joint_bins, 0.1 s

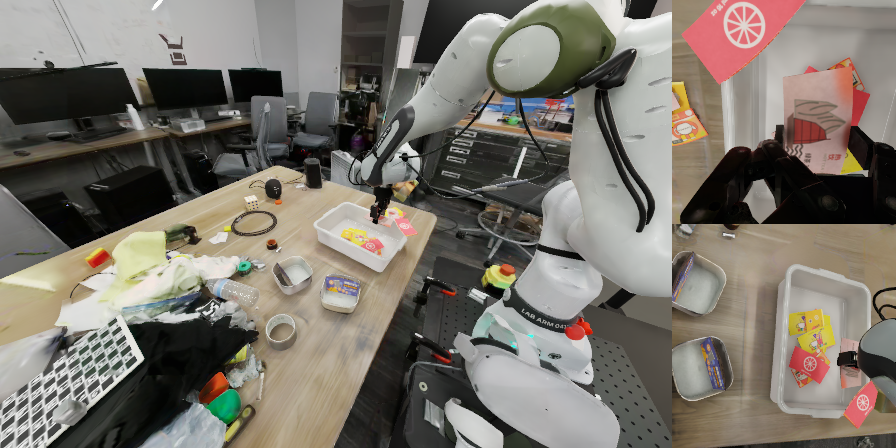R joints 17 26 -41 -132 28 151 -41, 471 -246 144, 2 -5 -100, 9 99 -5, 58. Camera 276 507 657, 37 -72 -59, -87 -48 3

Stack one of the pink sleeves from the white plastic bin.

125 129 123 124 136 129 144 141
